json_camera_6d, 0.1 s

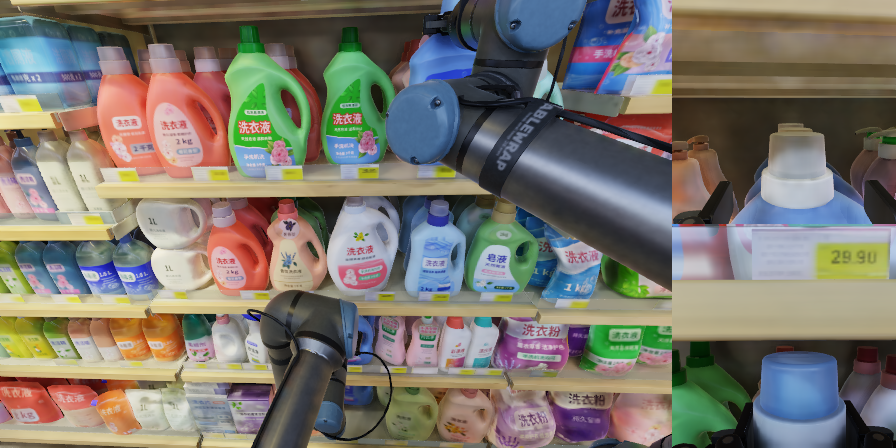R 218 -375 556, 6 -54 84, 100 -2 -8, 58. L 18 325 1010, 14 -62 77, 99 4 -15, 88. Camera 1388, -3 -88 -47
{"right": {"position": [0.218, -0.375, 0.556], "rotation": [-0.059, -0.844, -0.533, 0.997, -0.020, -0.079], "gripper": 0.058}, "left": {"position": [0.018, 0.325, 1.010], "rotation": [-0.063, -0.787, -0.614, 0.988, 0.037, -0.148], "gripper": 0.088}}

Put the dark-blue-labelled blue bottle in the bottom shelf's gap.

{"right": {"position": [0.219, -0.352, 0.504], "rotation": [-0.052, -0.839, -0.541, 0.997, -0.018, -0.069], "gripper": 0.019}, "left": {"position": [0.009, 0.363, 0.949], "rotation": [-0.062, -0.787, -0.614, 0.988, 0.038, -0.148], "gripper": 0.088}}
